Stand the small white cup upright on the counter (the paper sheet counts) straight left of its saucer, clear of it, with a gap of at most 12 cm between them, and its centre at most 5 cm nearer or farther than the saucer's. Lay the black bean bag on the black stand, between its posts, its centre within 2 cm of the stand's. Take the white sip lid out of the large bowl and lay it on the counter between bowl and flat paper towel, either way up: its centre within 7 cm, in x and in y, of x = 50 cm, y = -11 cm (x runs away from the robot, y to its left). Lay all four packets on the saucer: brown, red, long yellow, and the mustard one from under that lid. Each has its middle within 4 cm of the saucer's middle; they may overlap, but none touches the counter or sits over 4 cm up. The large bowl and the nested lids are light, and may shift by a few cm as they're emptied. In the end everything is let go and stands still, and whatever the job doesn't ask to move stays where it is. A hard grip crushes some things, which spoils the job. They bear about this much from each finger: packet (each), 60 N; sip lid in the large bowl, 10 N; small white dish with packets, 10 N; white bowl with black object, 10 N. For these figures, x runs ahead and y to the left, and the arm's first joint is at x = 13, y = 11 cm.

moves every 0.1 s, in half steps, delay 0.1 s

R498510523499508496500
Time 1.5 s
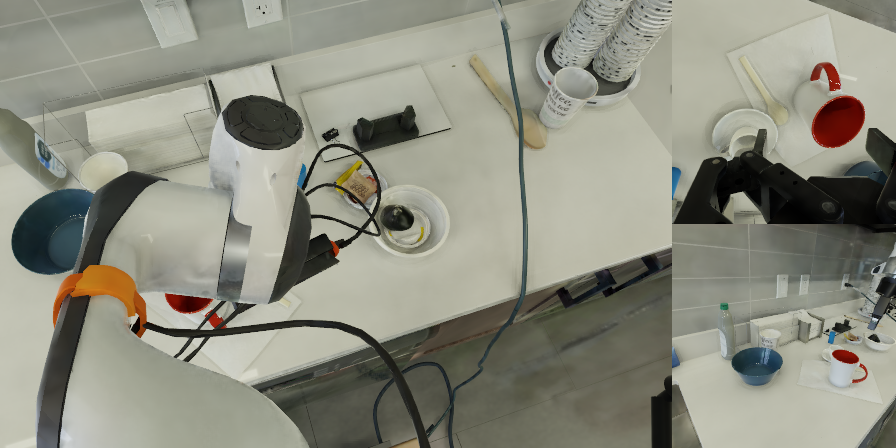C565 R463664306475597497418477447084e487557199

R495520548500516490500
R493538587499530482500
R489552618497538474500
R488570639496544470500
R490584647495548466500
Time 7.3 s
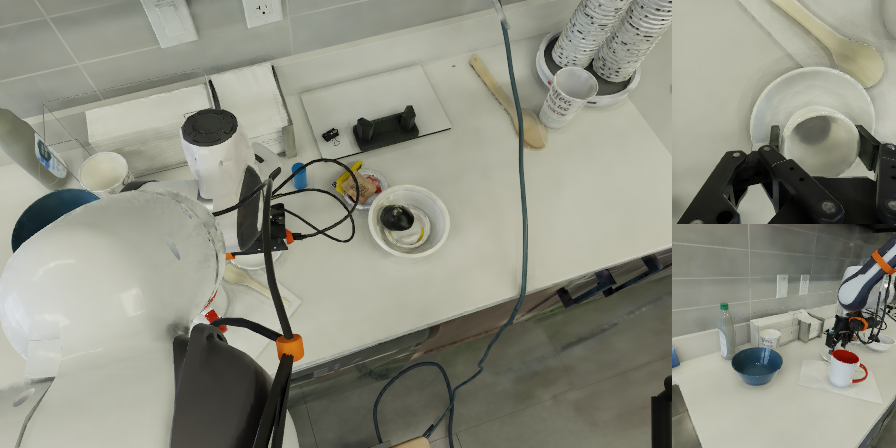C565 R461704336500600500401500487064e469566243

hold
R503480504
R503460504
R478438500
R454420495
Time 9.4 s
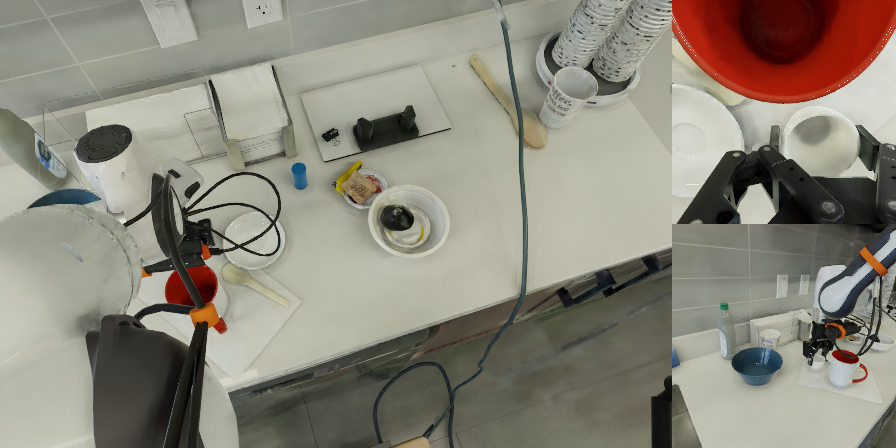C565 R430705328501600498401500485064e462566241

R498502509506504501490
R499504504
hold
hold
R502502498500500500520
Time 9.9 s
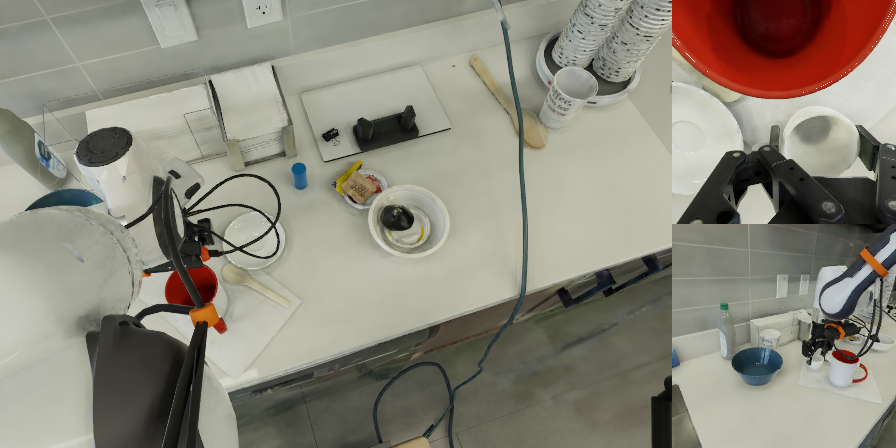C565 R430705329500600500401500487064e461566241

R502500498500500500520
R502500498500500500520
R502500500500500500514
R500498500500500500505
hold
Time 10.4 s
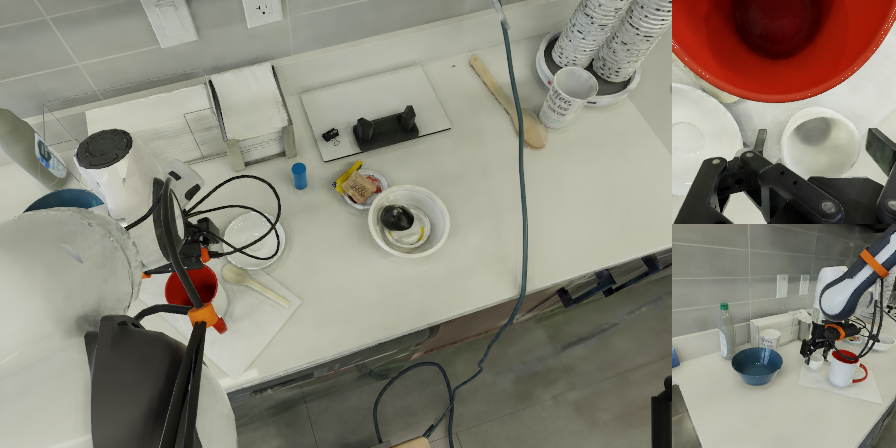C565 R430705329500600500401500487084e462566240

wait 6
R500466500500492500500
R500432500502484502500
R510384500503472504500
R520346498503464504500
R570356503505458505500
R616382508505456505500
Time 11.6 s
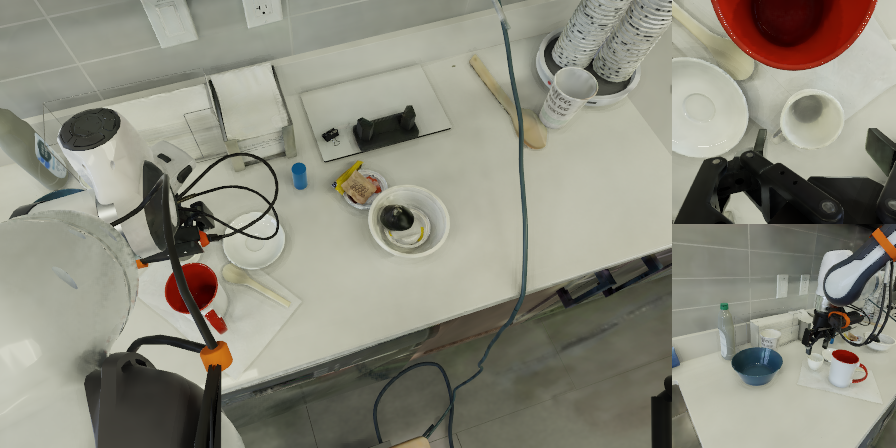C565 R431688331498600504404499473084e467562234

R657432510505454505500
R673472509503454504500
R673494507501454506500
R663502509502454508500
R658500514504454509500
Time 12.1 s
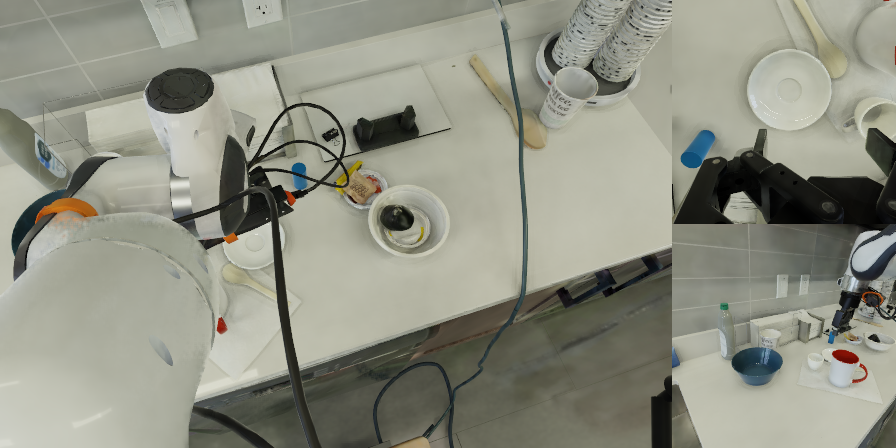C565 R467680336494600507415499447084e476559227

R656498518506454509500
R657498522506454509500
R657498530505454507500
R658500536505454507500
R659502540505452507500
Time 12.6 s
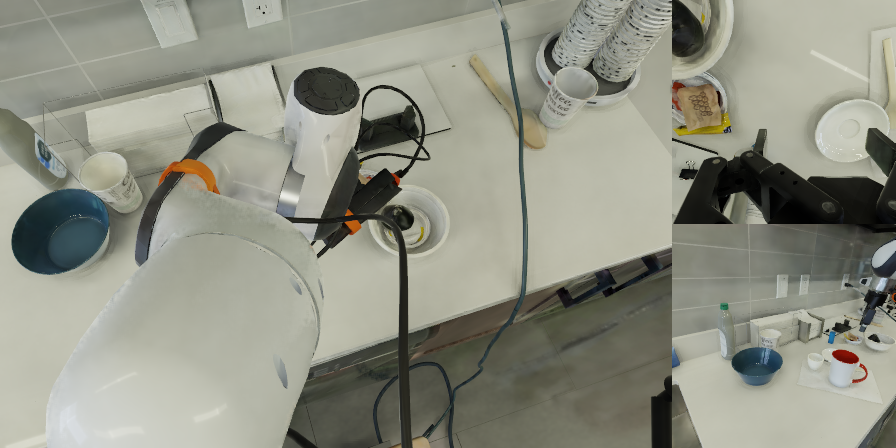C565 R499679338489599509432499427084e481561230

R661504544503452507500
R664504545503452507500
R650510546503456507500
R636514547503458507500
R592528541503466506500
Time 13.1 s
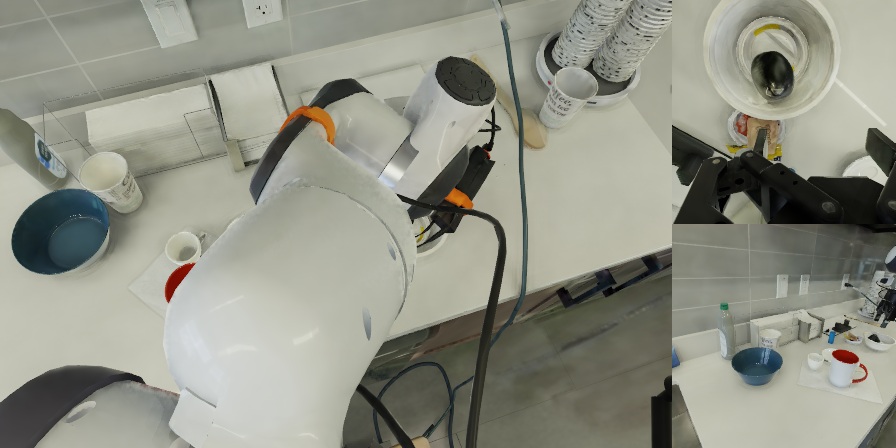C565 R527679342484598509450500413084e485564240

R556538536503474506500
R522532528501482506500
R502520522501486506500
R496506519501490506500
R495498515501492506500
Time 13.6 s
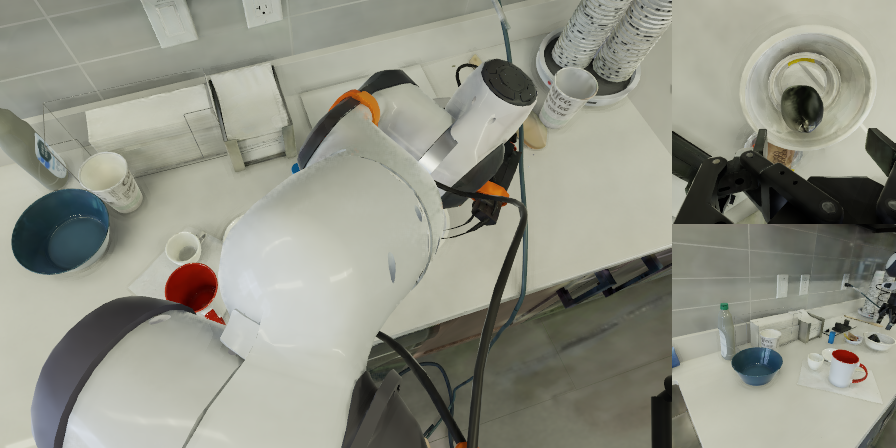C565 R534685345484598508458500409084e487569248

R494496513501494506500
R496496511501494506500
R498500511501496506500
R500502508
R501504504
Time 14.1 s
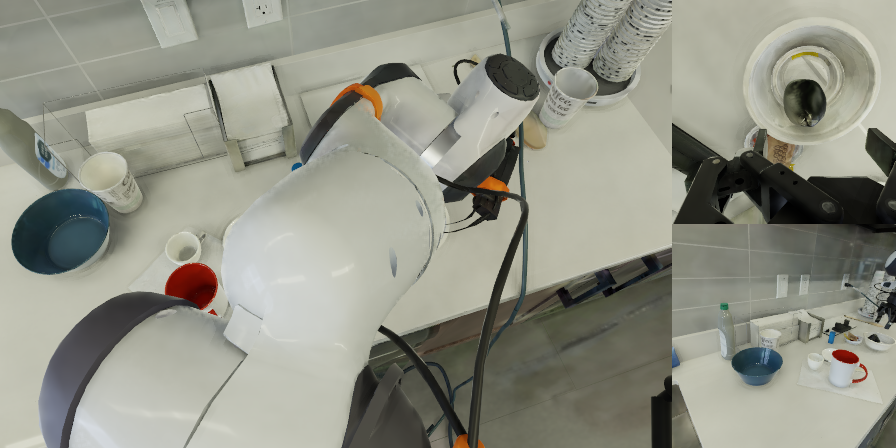C565 R533684346481598508460500408084e487569249

hold
hold
hold
hold
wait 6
R498514498500496500490
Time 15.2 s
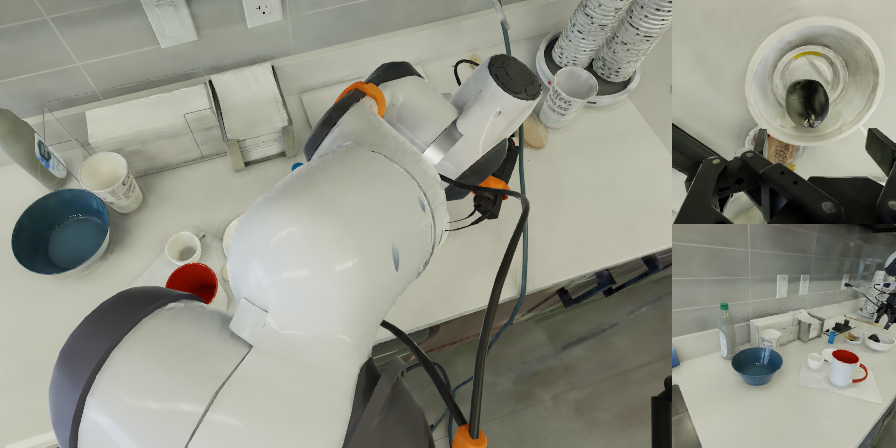C565 R534684346481598508461500408082e488570250

R498530498500492500490
R494554499500488500493
R494576499500486500500
R494582501502490498500
R496580503502494498500
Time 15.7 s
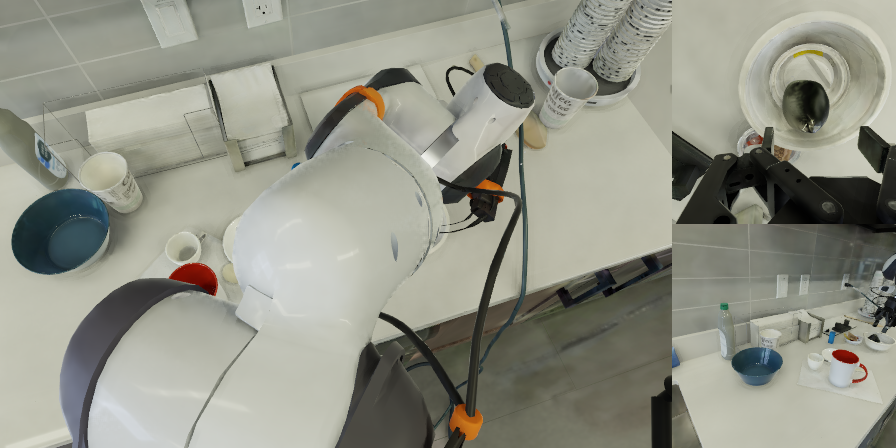C565 R532693346479598506466498406074e488573253

R499564504
R499548504
R503530504
R505516503505500495500
R507510503505500495500
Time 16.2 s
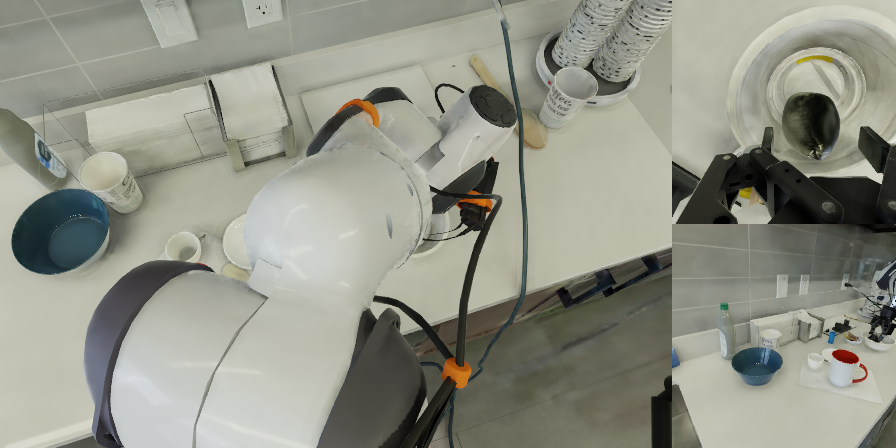C565 R531700346479598505467498406074e488575257

R504508501
R504508499
R502508498
R502508498
R500504498
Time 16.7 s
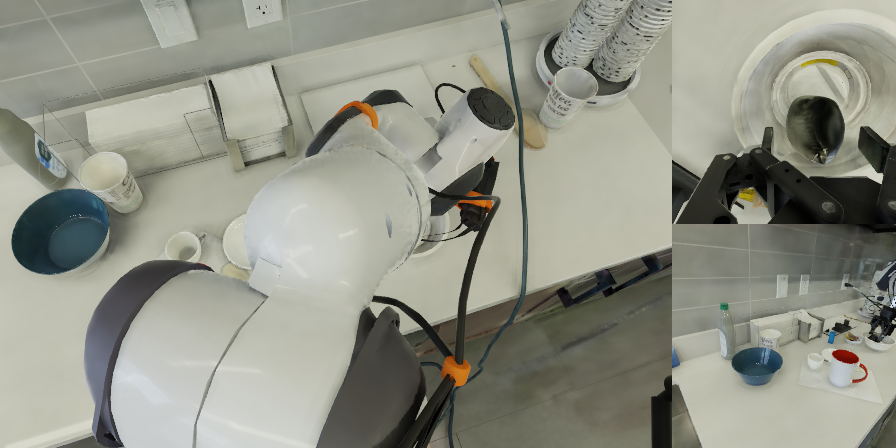C565 R531701347480598507467500406074e488575257

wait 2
R500496498
R500496498
R498496498
R498496498
R498496498
hold
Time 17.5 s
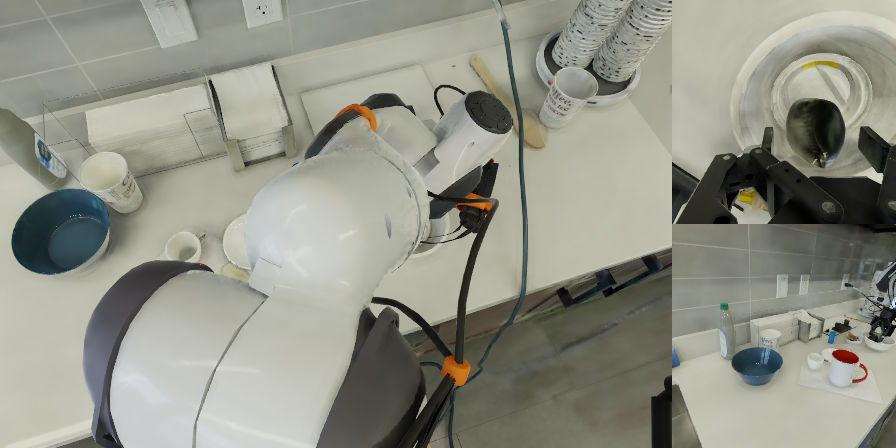C565 R531701347481598507467500406074e488575257

hold
hold
hold
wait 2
R500500500498500500460
R500500500498500500460
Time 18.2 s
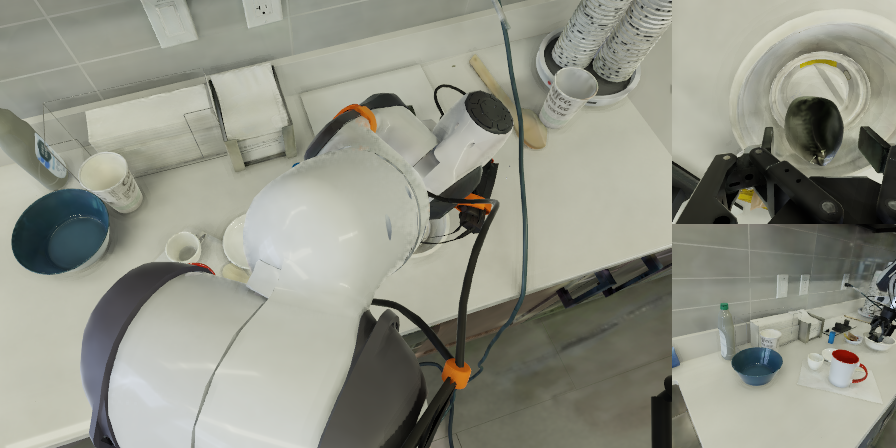C565 R531700347481598507467500406071e488575256

R500500500498500500460
R500500500498500500460
R500500500498500500460
R500500500498500500460
R500500500498500500460
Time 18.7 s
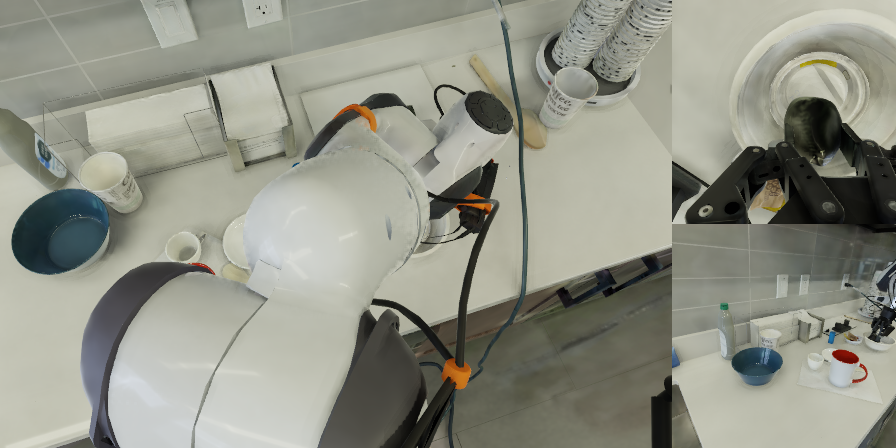C565 R531700347481598507467500406041e488575256

R500500500498500500460
R502500502500500500460
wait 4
R502480502500506500490
R502462502500514500490
R501428504500528500490
R501398504500538500490
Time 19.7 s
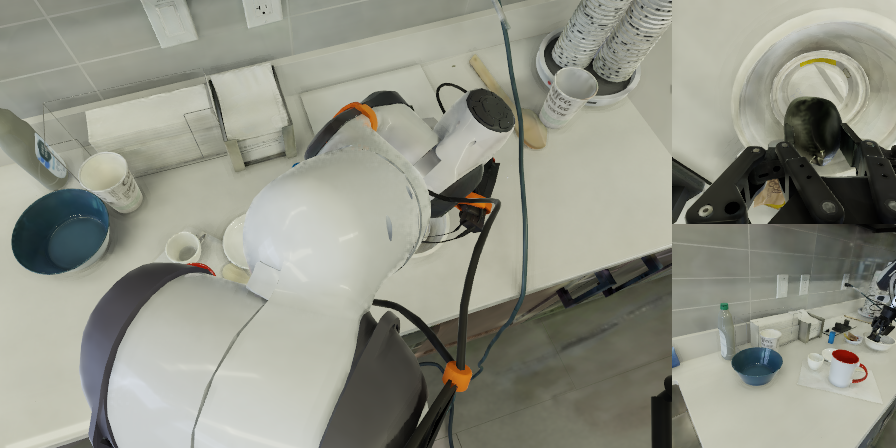C565 R532696348481598509460500408041e488574255

R497392537498548498490
R491396571498554498490
R491434610498558498490
R494472638498560498490
R499502653495562497490
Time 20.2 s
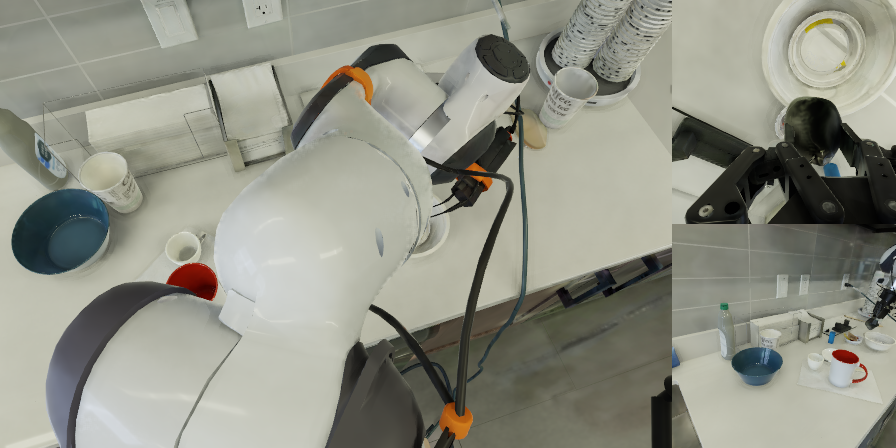C565 R530678362484597516431500427041e486575256

R502520667495562497490
R503530671495560497490
R503532671498558498490
R503532652498552498490
R506530635500544498490
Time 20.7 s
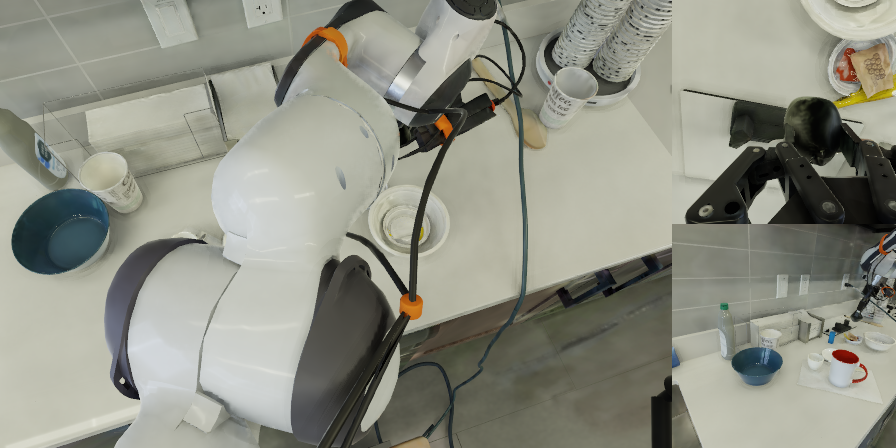C565 R529680386489598518411499454041e486587268

R509528606499534496490
R508522584500526498490
R507516556500516498490
R505510538502510498490
R505506526502506498490
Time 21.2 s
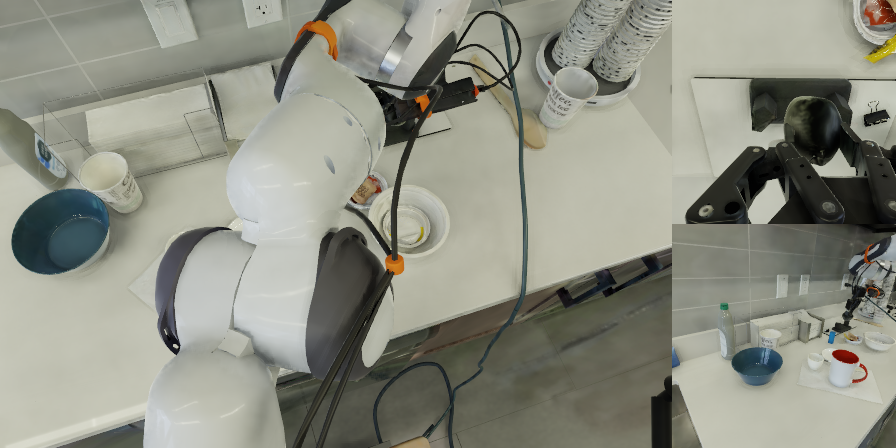C565 R529684399493598519405499468041e487600277

R503502518
R501502514
R500504512
R500506510
R500506508
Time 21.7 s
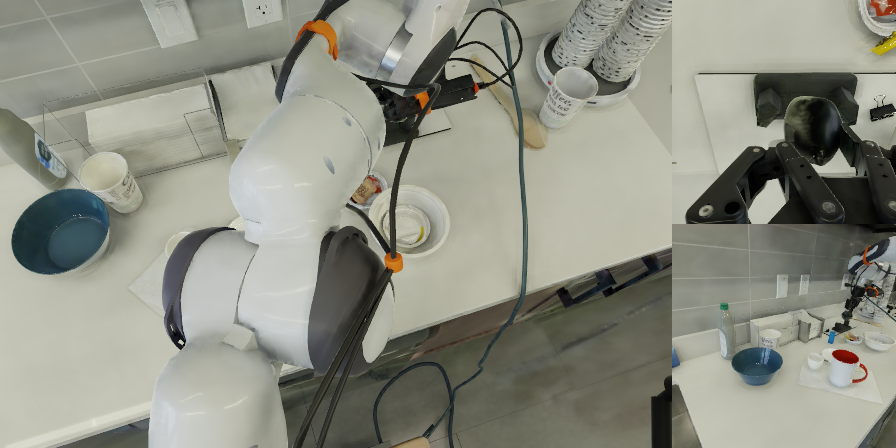C565 R530684400493598520405500469041e487602278

R499504504
hold
hold
hold
hold
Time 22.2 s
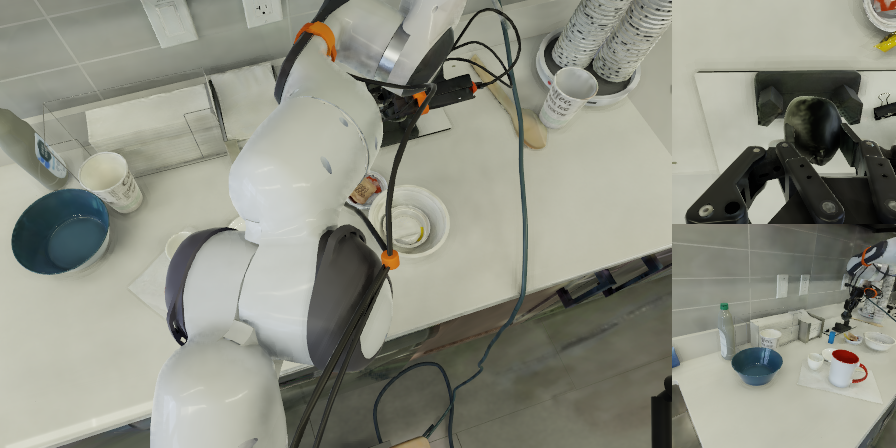C565 R530685401494598520405501469040e487604279

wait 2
R496512503
R496526509
R494546513
R495560517
R497562517
R500554518
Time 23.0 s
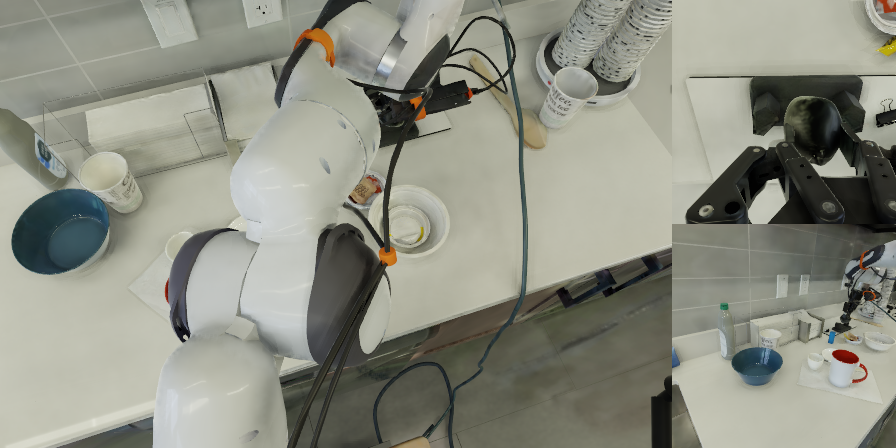C565 R529691401494598517405499469040e487606280

R501540518
R503526518
R503514516506502501490
R503506516506502501490
R503502516506500501490
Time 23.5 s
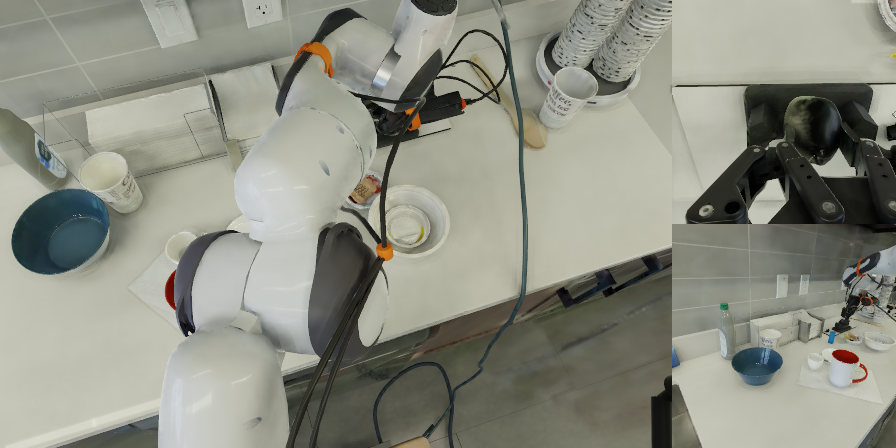C565 R528697402494598517405499470040e487609281

R505500513
R505502513
R505502513
R504502509
R503502507
R503502504
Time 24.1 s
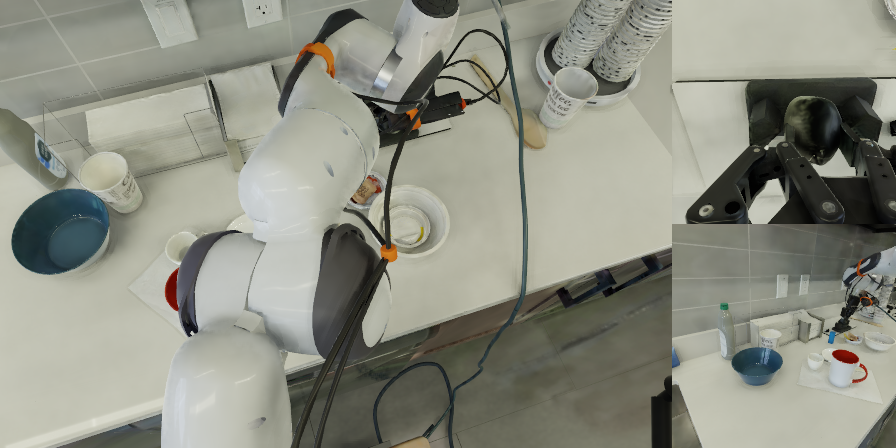C565 R529697403493598520404499470040e488609281

hold
hold
R500500500500498498522
R502500498500498498522
R502500498500498498522
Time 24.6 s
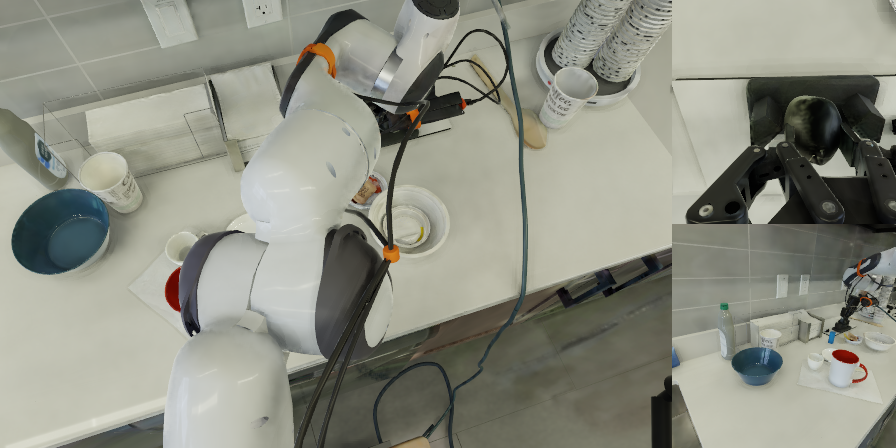C565 R529697404493598520405500470051e488610281

R502500498498500498515
R501502496498500498507
hold
R499502496
hold
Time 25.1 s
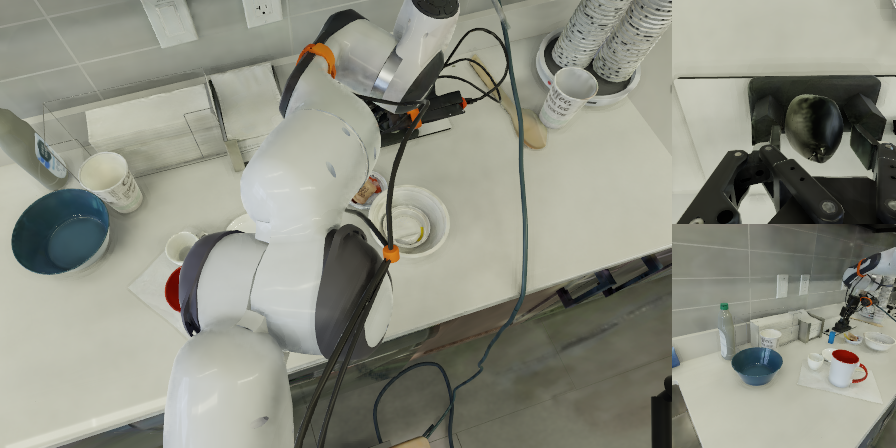C565 R529697404494598520405500470062e488610281

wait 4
R500468498496508501500
R499436496494514501500
R504414460490524500500
R505402424488530500500
R506426373486536501500
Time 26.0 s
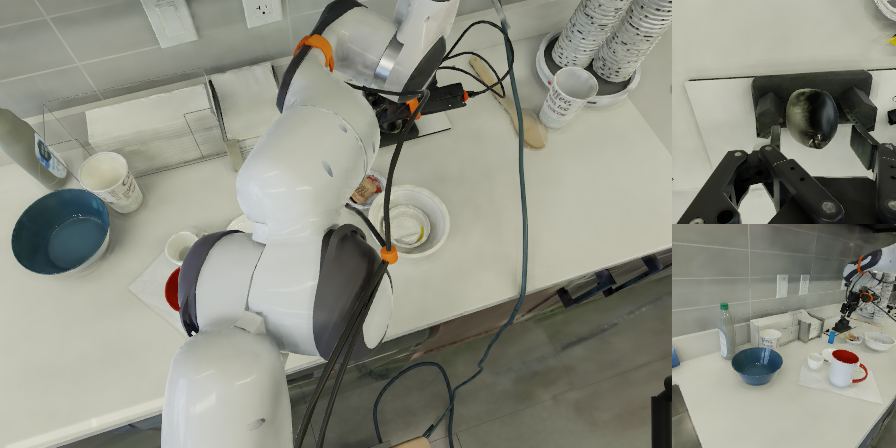C565 R531688402497599517403501478062e487605279

R502454333484538503500
R498480303485540505500
R494496291487540507500
R487502287487538507500
R482504285489538506500
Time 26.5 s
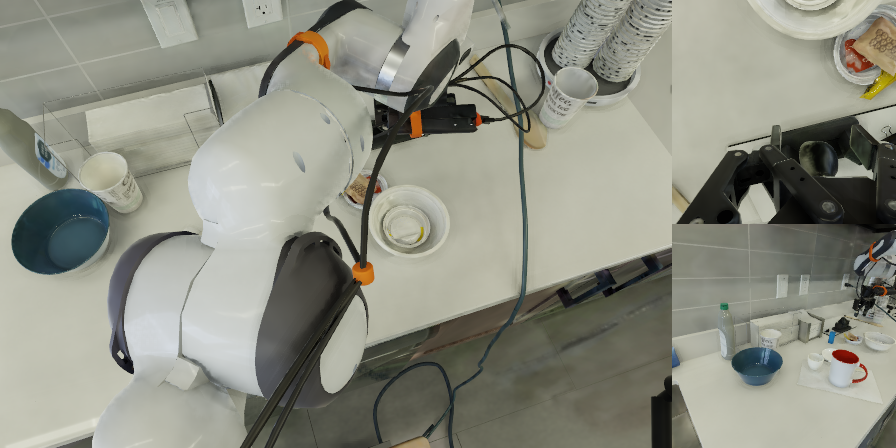C565 R536682375502600506400502501062e480587269

R479516309491534508500
R475528332493532507500
R473540381495524507500
R472546422499518504500
R475534456501512504500
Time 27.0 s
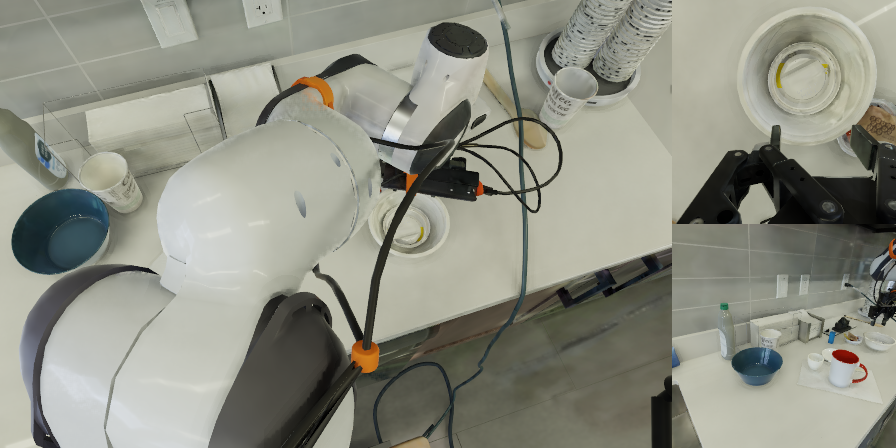C565 R536687349501600499402501520062e478574257

R480520473502508502500
R484508483
R487502488
R487500488
R487500486
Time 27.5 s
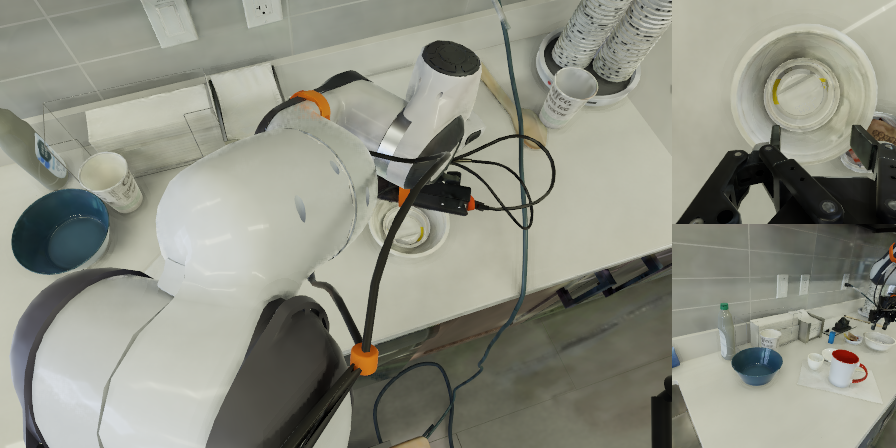C565 R535689348501600499402502522062e477574256

R487500488
R490498490
R495498493
R499498496
hold
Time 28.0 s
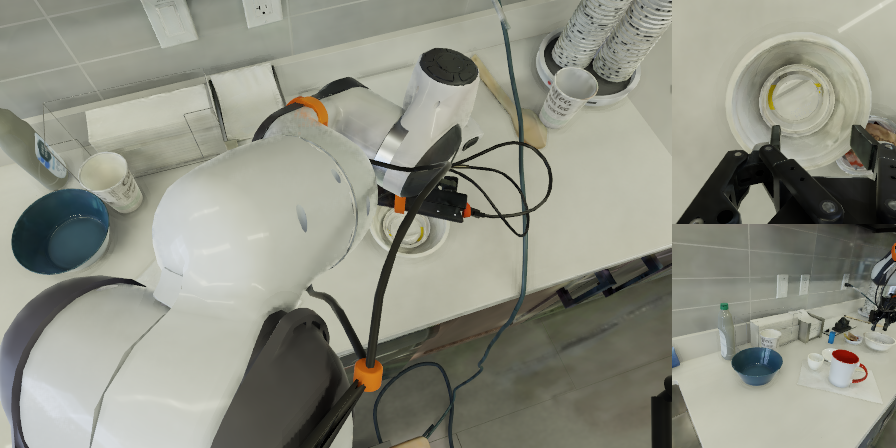C565 R534689346500600500403500523062e477572254

hold
R503502504
R503502504
R503502504
R503502504
R503502504
R503502504
R503502504
R523502491494498481460
R541502480490498461460
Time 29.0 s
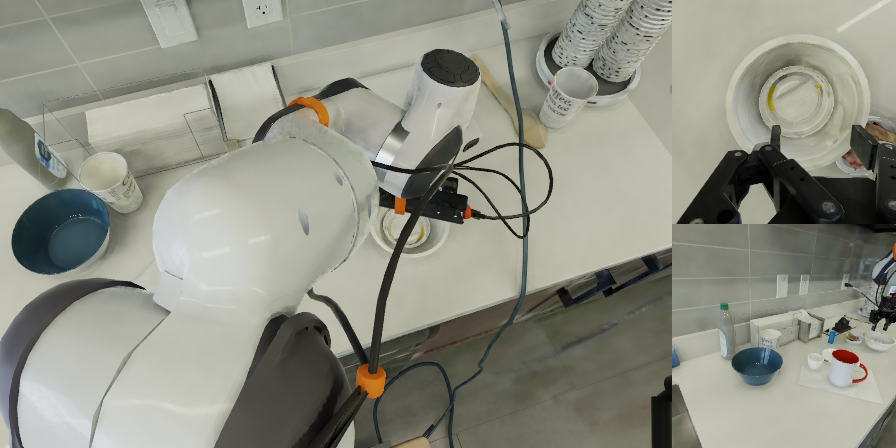C565 R536688346505600499403505522054e476572254

R552528474489500455461
R549558470490502459471
R544582475493502473480
R543592479495502483489
R536578487496502491500
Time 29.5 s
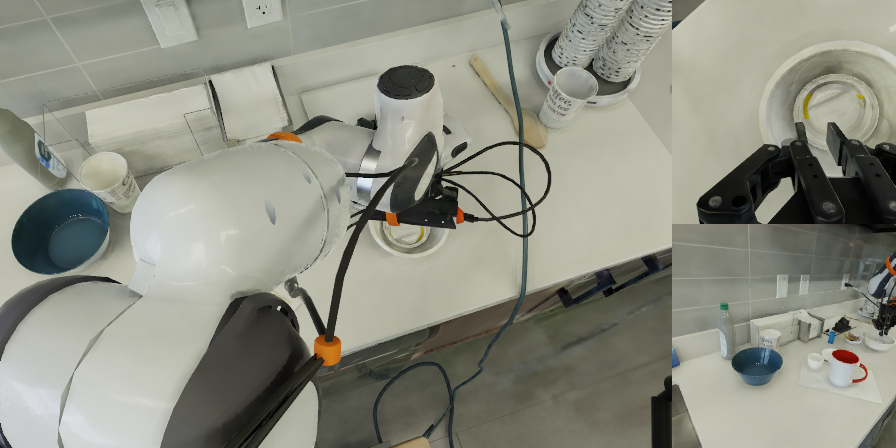C565 R542697342524597495405524521020e472575257

R525562493
R514542499
R509528502
R505516503
R501510504
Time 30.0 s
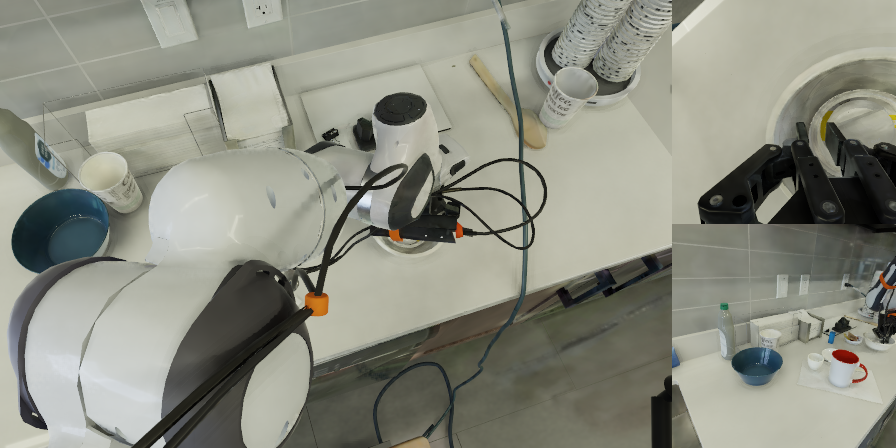C565 R546705340527596493406528521020e471579262

R501508504
R499508504
R499508504
R499508504
R501506504
R503504504
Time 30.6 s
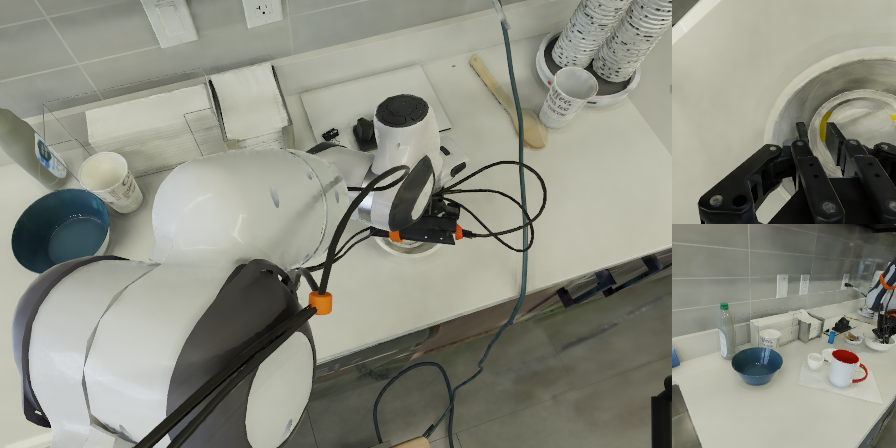C565 R546706341526596494406527523020e472579262

R503500504
R501500504
hold
hold
hold
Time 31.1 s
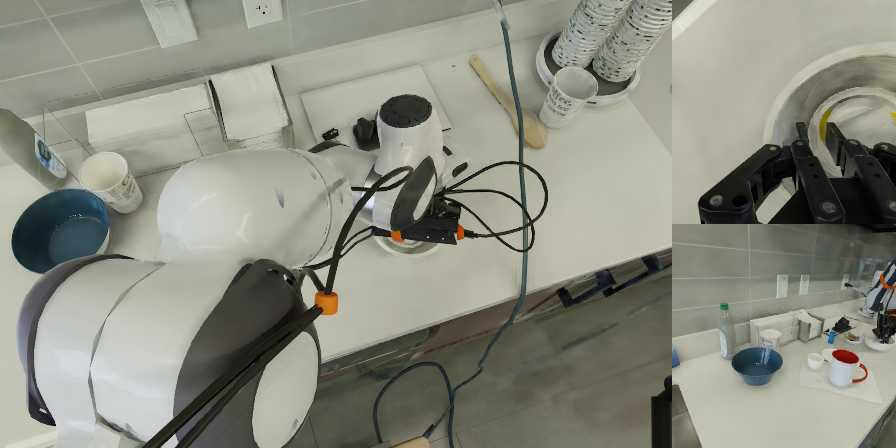C565 R546706341525597494406526522020e472580262

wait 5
R500498500500500500492
R500498498500500500492
R500498498500500500494
hold
hold
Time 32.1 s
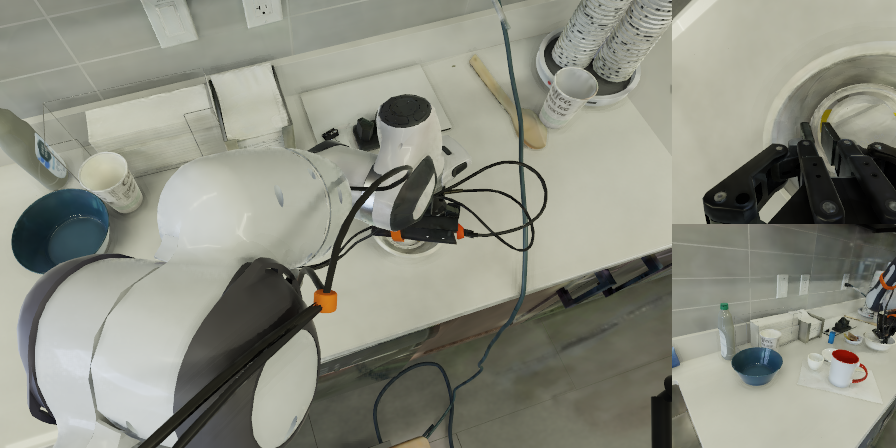C565 R546706341526596494406526522012e472580263

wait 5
R500502498
R500504498
R500506498
R498508498
R498510498
R498512498
R498512498
R498512498
R498512498
R498512498
R498510500
R498510500
R498510500
R498510500
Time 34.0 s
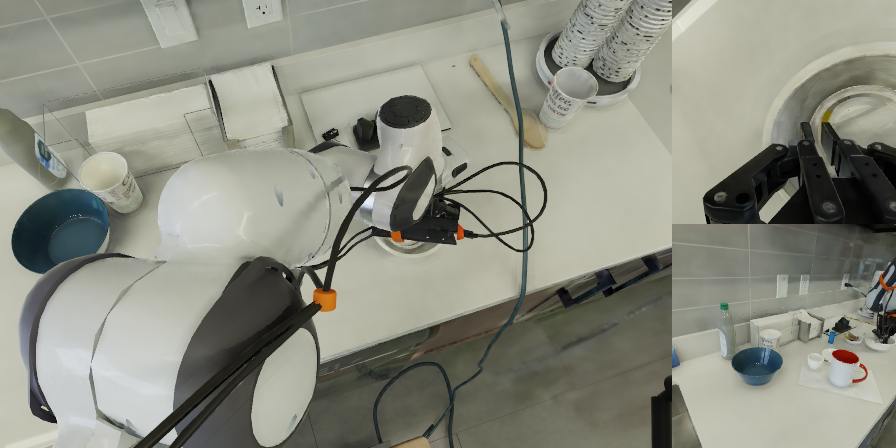C565 R546706341526596494406526522011e472580263

R498508500
R498508498
R498508498
R498508498
R498508498
R498508498
R498508498
R498508498
R498508498
R498490498
R498472498
R497436496
R495402495
R469378467
R443366440
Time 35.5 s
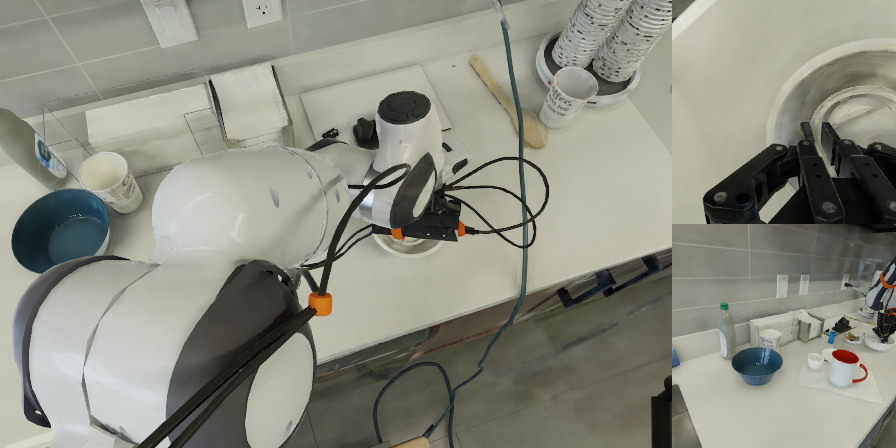C565 R545698342528596494406528520012e472575256

R408396404
R382436374500504508500
R366470355500504510500
R360488348500504512500
R366520359503504514500
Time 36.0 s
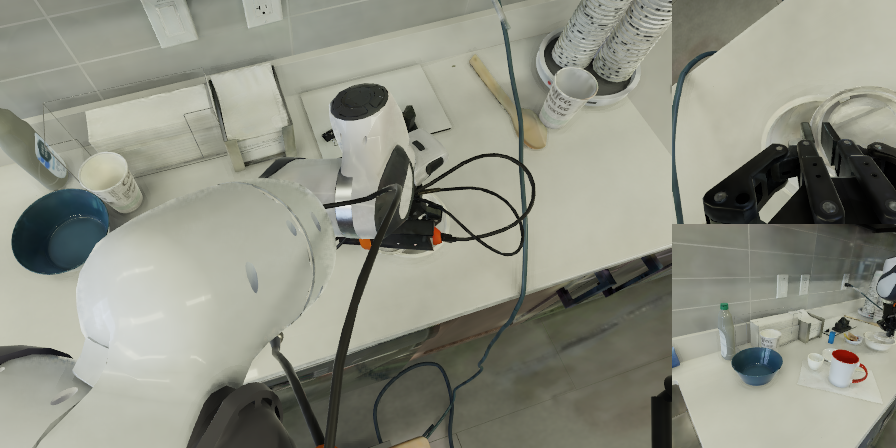C565 R530688326532594492408533519012e474564239

R375544374505504515500
R413570407505504515500
R446584443506504511500
R477576474505504503500
R498566488
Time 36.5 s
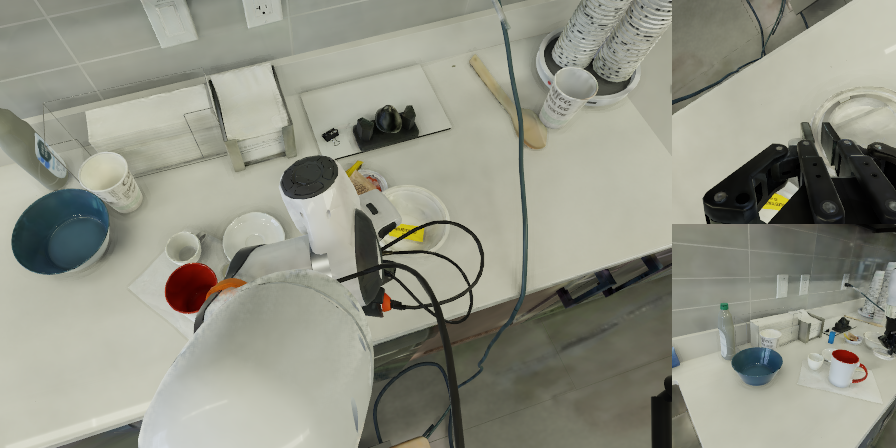C565 R513701310523597495405524521012e483560226

R508546498
R513532502
R511516504
R509504502
R507498503
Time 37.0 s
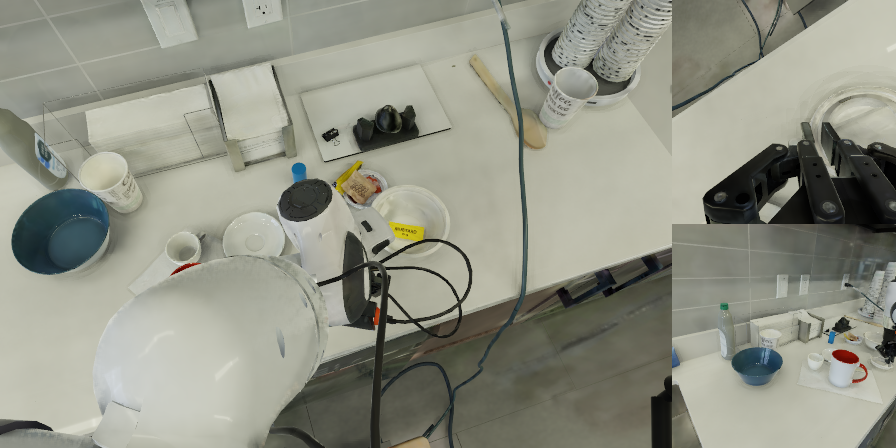C565 R514708309526596494406526522012e475561234

R505494503
R505494503
R505494503
R504494501
R504496501
R504496501
R502496502
R502496502
hold
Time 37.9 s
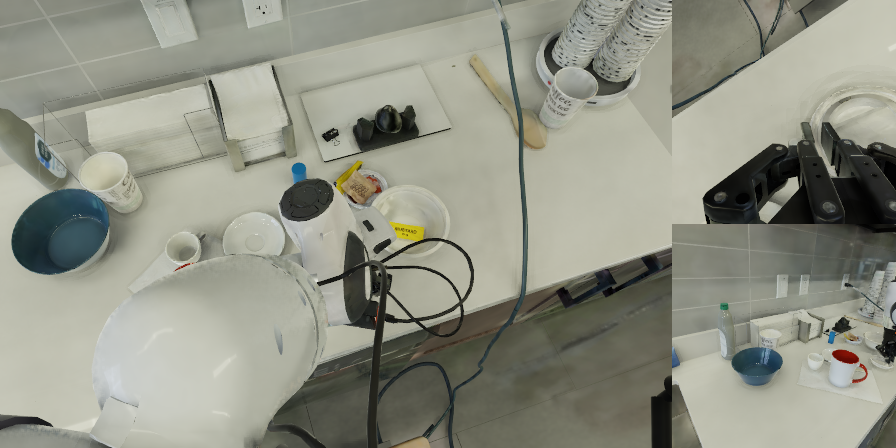C565 R515707309526596495406526522012e475562234

hold
hold
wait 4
R498500498498500500515
R498500498498500500515
R498498498498500500512
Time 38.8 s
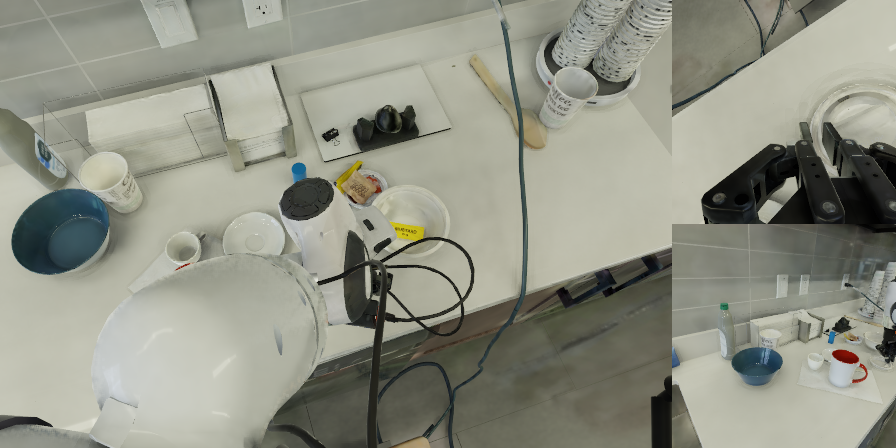C565 R515707309526596494406526522023e475562234

hold
hold
hold
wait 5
R492474502505522503500
R484446503507542505500
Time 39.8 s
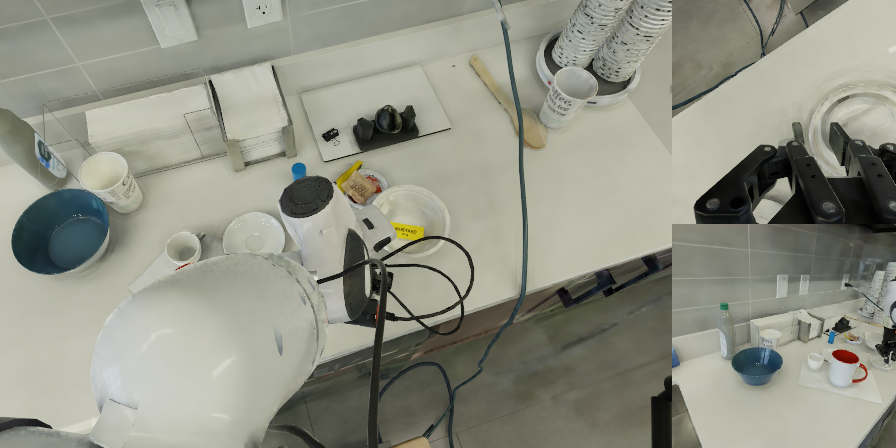C565 R514707309526596493406526523027e477561232

R480418510512564508500
R479400516516576509500
R501408535518582509500
R520422551518584509500
R547452564516586507500
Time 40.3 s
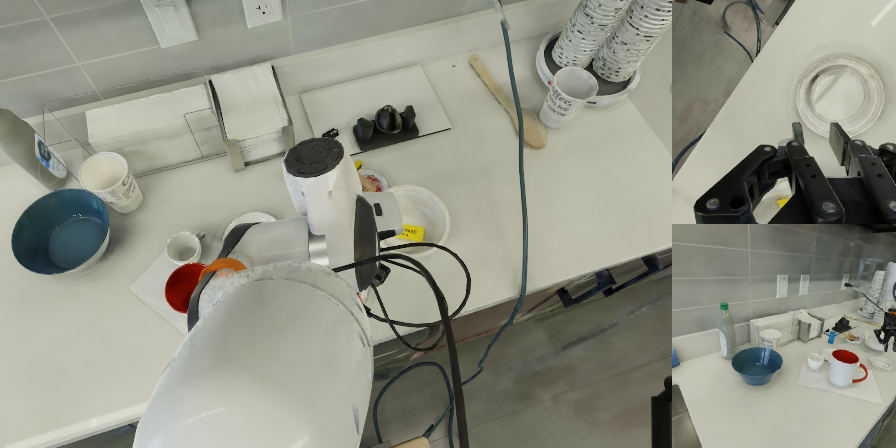C565 R512691314516598491424518563027e484559225

R564478575513588506500
R579498582510588500500
R590510586505588493500
R595516589502586491500
R595520589500586492500
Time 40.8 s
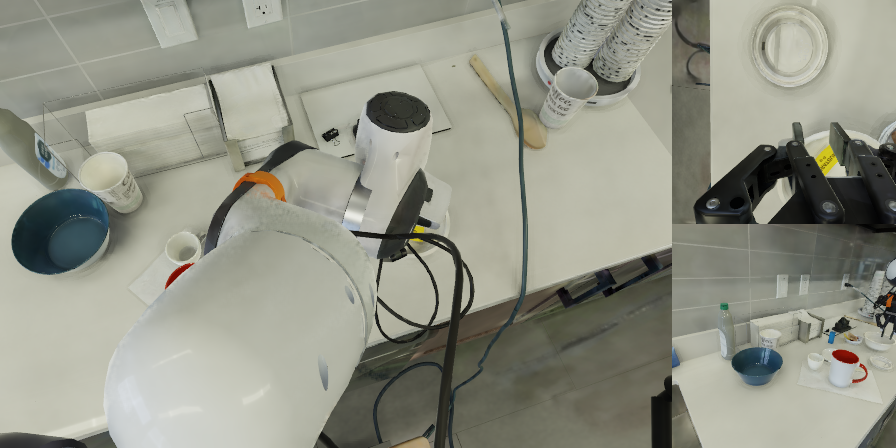C565 R522686329500600498472502596027e477563236

R593526588501586494500
R590528584501584496500
R574538565499570496500
R558546548497558494500
R540542527497538494500
